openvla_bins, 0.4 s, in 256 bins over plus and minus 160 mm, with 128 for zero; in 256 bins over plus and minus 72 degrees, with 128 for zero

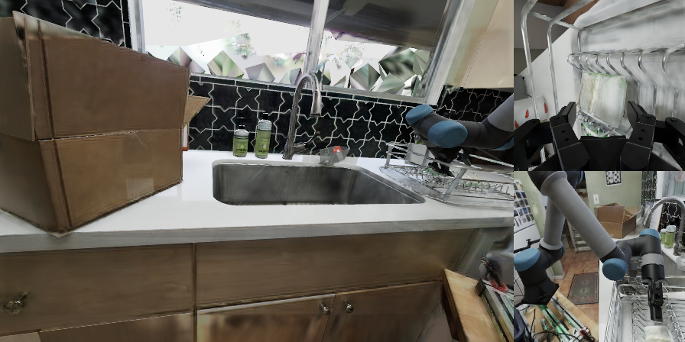R 766 -9 780, 71 66 23, -70 67 24, 60. Camera 511, 10 -94 -33

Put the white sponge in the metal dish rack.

109 71 112 146 110 139 181
